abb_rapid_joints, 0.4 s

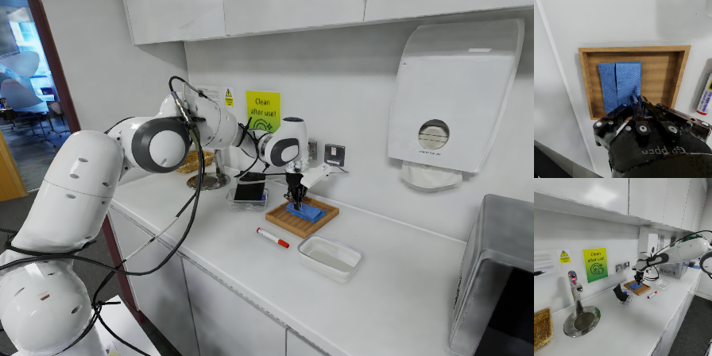R joints 4 35 -8 -83 7 125 -96, 742 -16 50, 12 1 -99, -99 0 -12, 9. Camera 28 -549 569, 66 64 -41, 69 -72 -2
MoveAbsJ [4.4,34.7,-7.6,-83.0,7.2,124.6,-95.6], vmax, fine, tool0;
g_MoveTo 8.8;

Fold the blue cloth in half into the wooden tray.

MoveAbsJ [4.5,34.8,-7.8,-83.5,6.8,124.9,-95.5], vmax, fine, tool0;
g_MoveTo 0.1;
